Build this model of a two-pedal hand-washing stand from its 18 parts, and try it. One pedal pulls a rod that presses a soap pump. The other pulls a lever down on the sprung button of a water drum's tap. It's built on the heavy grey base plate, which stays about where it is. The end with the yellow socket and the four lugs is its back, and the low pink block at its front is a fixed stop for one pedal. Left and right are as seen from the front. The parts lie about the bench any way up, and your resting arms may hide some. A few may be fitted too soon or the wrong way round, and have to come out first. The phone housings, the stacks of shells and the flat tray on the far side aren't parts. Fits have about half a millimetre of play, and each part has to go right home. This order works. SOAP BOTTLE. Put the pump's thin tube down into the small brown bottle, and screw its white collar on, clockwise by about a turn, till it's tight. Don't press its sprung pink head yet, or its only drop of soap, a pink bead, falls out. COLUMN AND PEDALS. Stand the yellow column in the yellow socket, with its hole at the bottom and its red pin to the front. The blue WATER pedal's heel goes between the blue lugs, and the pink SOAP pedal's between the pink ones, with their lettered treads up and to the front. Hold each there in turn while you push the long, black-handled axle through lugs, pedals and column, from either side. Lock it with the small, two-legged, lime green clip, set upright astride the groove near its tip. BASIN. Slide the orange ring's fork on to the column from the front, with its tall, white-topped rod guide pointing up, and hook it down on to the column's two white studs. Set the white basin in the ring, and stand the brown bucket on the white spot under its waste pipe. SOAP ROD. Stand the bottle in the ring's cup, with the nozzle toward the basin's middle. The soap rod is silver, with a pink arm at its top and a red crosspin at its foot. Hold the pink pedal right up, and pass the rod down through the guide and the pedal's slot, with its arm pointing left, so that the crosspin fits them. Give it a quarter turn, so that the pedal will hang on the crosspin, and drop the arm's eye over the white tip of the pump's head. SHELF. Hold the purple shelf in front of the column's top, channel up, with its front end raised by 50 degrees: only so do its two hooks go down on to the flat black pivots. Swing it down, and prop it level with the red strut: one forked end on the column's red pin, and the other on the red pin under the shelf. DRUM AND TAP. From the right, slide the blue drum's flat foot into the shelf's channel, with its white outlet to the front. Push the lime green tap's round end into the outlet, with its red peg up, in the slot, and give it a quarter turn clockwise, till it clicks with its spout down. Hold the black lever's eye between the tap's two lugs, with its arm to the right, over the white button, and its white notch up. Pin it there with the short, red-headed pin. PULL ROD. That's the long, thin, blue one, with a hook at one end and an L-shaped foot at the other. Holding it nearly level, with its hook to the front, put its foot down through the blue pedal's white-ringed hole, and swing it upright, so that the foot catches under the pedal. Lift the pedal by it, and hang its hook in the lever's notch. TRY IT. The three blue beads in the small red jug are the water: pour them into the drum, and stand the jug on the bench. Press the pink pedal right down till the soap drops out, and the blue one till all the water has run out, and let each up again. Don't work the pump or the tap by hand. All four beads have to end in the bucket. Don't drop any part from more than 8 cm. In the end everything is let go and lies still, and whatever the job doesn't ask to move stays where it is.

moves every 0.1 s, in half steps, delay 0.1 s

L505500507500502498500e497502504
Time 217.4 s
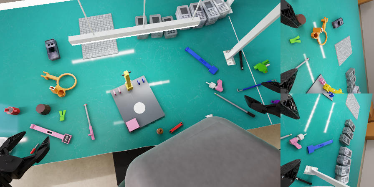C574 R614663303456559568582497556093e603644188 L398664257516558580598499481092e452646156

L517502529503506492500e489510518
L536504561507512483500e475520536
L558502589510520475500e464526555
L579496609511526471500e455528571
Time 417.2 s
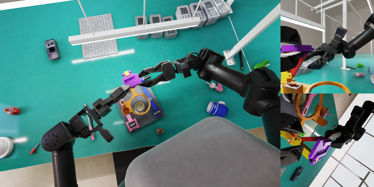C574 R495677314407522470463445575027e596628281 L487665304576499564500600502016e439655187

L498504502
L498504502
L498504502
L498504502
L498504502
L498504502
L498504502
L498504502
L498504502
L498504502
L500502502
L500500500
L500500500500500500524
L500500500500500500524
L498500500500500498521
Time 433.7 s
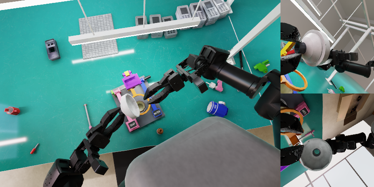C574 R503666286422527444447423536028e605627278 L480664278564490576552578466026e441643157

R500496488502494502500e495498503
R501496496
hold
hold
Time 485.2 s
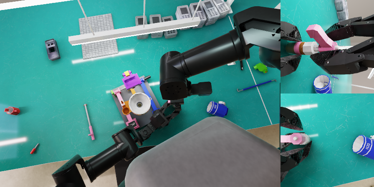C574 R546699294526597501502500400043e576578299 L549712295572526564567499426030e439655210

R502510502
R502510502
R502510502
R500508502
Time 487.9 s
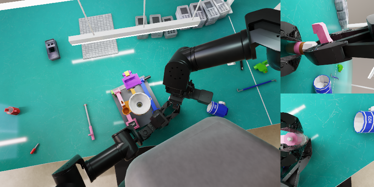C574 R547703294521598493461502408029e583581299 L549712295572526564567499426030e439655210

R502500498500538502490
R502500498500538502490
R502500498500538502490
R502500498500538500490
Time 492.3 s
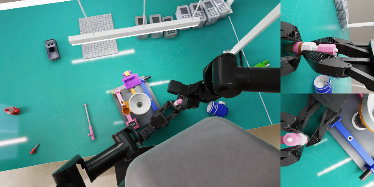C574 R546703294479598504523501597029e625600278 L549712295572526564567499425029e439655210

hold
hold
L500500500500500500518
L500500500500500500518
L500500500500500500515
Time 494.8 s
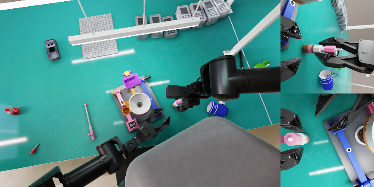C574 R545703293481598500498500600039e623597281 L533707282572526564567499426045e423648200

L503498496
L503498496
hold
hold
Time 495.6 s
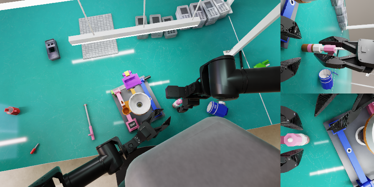C574 R545703293482598500497500600046e623597281 L533706282572526564567499425045e423648200

R506470503
R504472501
R502484500
R504486501
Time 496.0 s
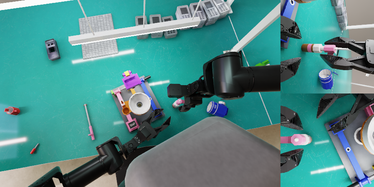C574 R546698293482598500497500600046e624594280 L533706282572526564567499425045e423648200

R506482499
R504480501
R504482503
R504484501
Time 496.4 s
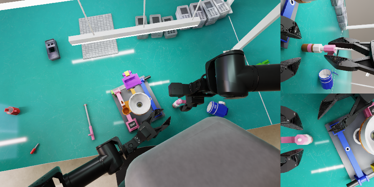C574 R547695293482598500497500600046e625593280 L533706282572526564567499425045e423648200

R504484501
R502488500
R502490500
R504490499
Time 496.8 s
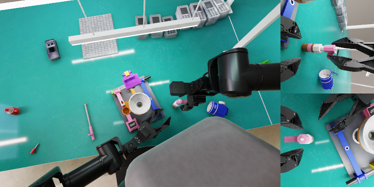C574 R547692293481598500497500600046e626591279 L533706282572526564567499425045e423648200

R504490501
R504490501
R502492500
R502492500
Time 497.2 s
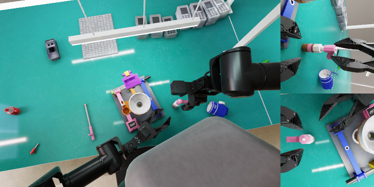C574 R548690293481598500497500600046e626590279 L533706282572526564567499425045e423648200

R502492498
R502492498
R502492500
R502492500
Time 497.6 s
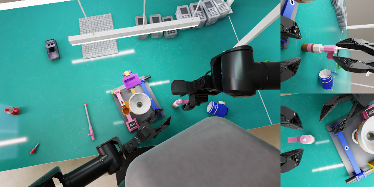C574 R548688293481598500497500600046e627590279 L533706282572526564567499425045e423648200

R504492501
R504492499
R502492500
R502492500e502486500
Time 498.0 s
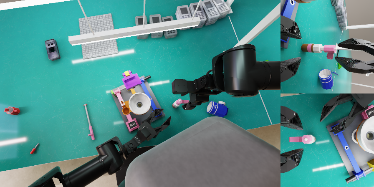C574 R548687293482598500497500600046e627589278 L533706282572526564567499425045e423648200

R502496500e502486500
hold
hold
hold
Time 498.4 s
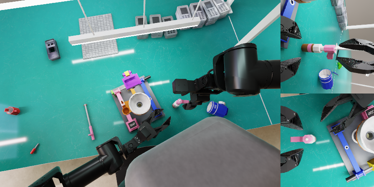C574 R549686293482598500498500600046e627587278 L533706282572526564567499425045e423648200

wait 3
R495500503498502502500e502502498
R486496510493504507500e505506497
R472492522489510514500e507512493
R466486535486514520500e510516488
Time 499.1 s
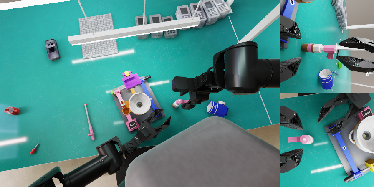C574 R546685294478597496499503600046e628588278 L533706282572526564567499425045e423648200

R466480547481516525500e513520486
R469472560481516529500e513524482
R480466568483516529500e516526480
R496460570483514529500e516524478
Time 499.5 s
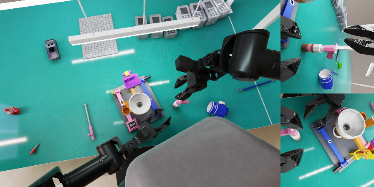C574 R538680303459590487506517598046e630592275 L533706282572526564567499425045e423648200

R514456573483512529500e516522476
R534456573485512528500e517520474
R550458565490510525500e519516475
R563464556490506521500e517514474
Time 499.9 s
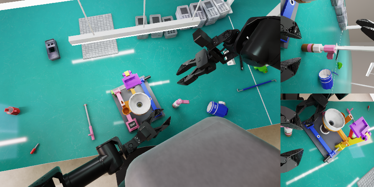C574 R541670316439577480507531595046e633596271 L533706282572526564567499425045e423648200

R566470542493504517500e514512480
R564478531494504511500e511508482
R551484521495504507500e508504487
R530490513e505502493
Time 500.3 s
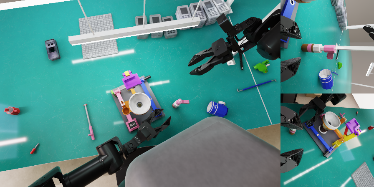C574 R553664324431568477505536593046e635598267 L533706282572526564567499425045e423648200

R515498505e503502496
R506500501
R504502501
hold
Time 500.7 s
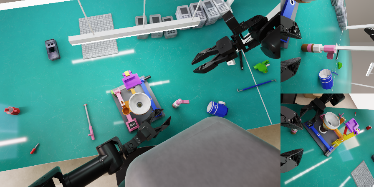C574 R555663325430568477505537593046e636598266 L533706282572526564566499425045e423648200

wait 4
L509484506500494500500e502502500
L524448512502484500500e505502505
L533434510502486498500e505504507
L526456504e503502505
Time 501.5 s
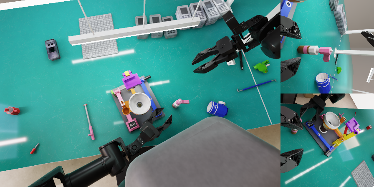C574 R556663325430568477506537593046e636598266 L535701283567526569572500430045e423648200

L508488503
hold
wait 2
L506502511500498500508
L515506519500498500508
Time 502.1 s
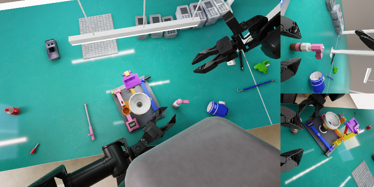C574 R556663325430568477506537593046e636598266 L538698283567525570573500431046e424649201

L518506523500500500506
L518506523
L515504521
L515504519
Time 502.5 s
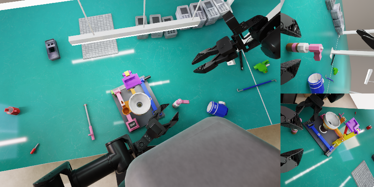C574 R556663325430568477506537593046e636598266 L541699287566525570573500431052e428651203

L517506521
L517506521
L515506519
L513506517
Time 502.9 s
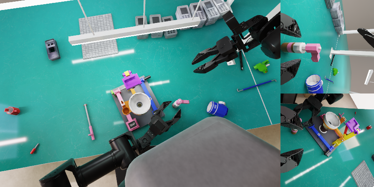C574 R556663325430568477506537593046e636598266 L545700291566525570573500431052e431652205

L512504514
L507502509500500500460
L501500504500500500460
L500500502500500500460
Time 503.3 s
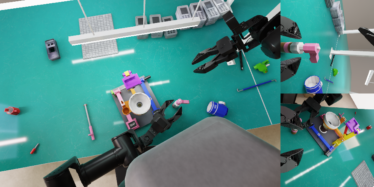C574 R556663325430568477506537593046e636598266 L546701293566525570573500431036e434653207

L500500502500500500473
L500500502500500500472
L500500502500500500472
L500488502
L500476500
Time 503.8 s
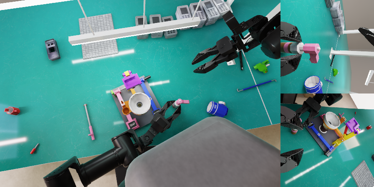C574 R556663325430568477506537593046e636598266 L546701293566526570573500431029e433653207

L500466502
L500464502
L500464502
L500466502
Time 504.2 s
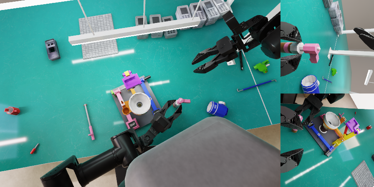C574 R556663325430568477506537593046e636598266 L547696293566526570573500431029e432652207

L500478502
L500490502
L500496502
L500496502
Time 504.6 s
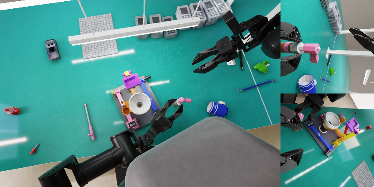C574 R556663325430568477506537593046e636598266 L547693293567526570573500431029e430652207

L500496502
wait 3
L494492501500496498490e497500491
L475472504500490490490e491498472
L448448505497484479490e481494444
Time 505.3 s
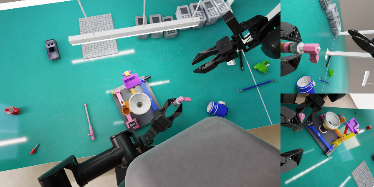C574 R556663325430568477506537593046e636598266 L545691294565524572574499433029e430652205

L415428510497478473490e473486420
L388412511499474471490e468476405
L369400506505472472490e463466398
L362394499508474475490e460454400
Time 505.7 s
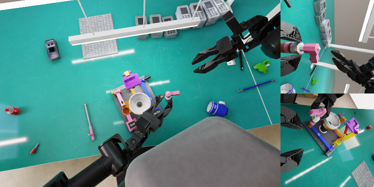C574 R556663325430568477506537593046e636598266 L527674296557513581582484445029e424648191

L370394490509478481490e461446408
L387394483513484486490e463442423
L412402479514490490490e468446440
L439424479511492494490e475454457
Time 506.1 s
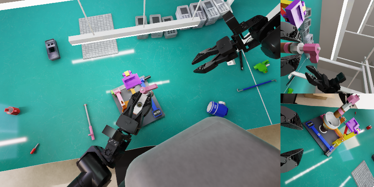C574 R556663325430568477506537593046e636598266 L503652294546498589586476455029e417638174

L466454484505496497490e486472475
L489484492e494488489
hold
hold
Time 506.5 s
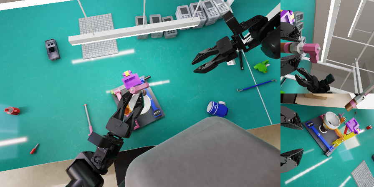C574 R556663325430568477506537593046e636598266 L496643292543494590587476457029e414633169

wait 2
L480542484492496513490e485480491
L436620448475488540490e453430480
L404666412465484563490e430392484
L421626415473490552490e442408496
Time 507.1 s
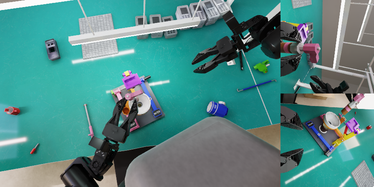C574 R556663325430568477506537593046e636598266 L487658286536512592593489465029e409626167

L469550456488498522490e473456501
L496508489
hold
hold
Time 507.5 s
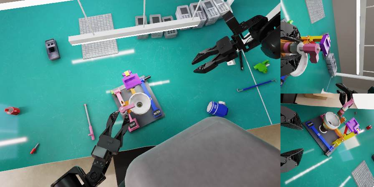C574 R556663325430568477506537593046e636598266 L481669278531525592595501468029e403616167

hold
L499502504
L501504506
L503504509
L503506507
